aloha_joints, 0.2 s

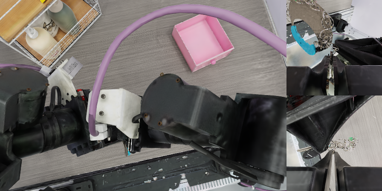R joints 59 88 110 -67 -10 -10, 164 19 348, 20 69 -69, 96 -28 -1, 7. L joints -37 78 98 -74 30 -56, 155 50 354, 9 -71 -70, 11 -69 71, 4. Camera 141 5 764, 18 -4 -98, -22 -98 0
[-0.649, 1.365, 1.718, -1.300, 0.530, -0.975, 0.05, 1.036, 1.533, 1.916, -1.165, -0.183, -0.166, 0.08]

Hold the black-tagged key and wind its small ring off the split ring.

[-0.649, 1.365, 1.718, -1.300, 0.530, -0.975, 0.00, 1.036, 1.533, 1.916, -1.165, -0.184, -0.167, 0.00]
